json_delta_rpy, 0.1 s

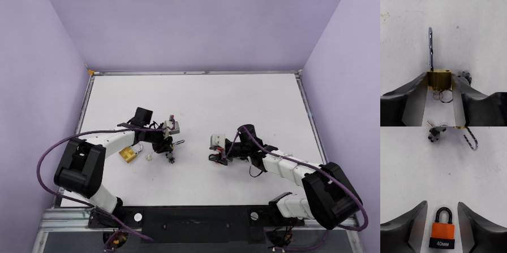R 230 -66 94, 16 88 -45, 98 -8 19, 43. L 284 103 62, 13 -75 -65, -97 -23 7, 30. Camera -156 7 953, 51 1 -86, 0 -100 -2

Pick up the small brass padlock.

{"right": {"position": {"x": 0.0, "y": 7.1, "z": 1.2}, "rotation": {"roll": 0.3, "pitch": -0.7, "yaw": 0.3}, "grip": 0.50}, "left": {"position": {"x": -3.0, "y": -3.2, "z": 0.9}, "rotation": {"roll": -0.8, "pitch": -0.6, "yaw": -2.9}, "grip": 0.00}}
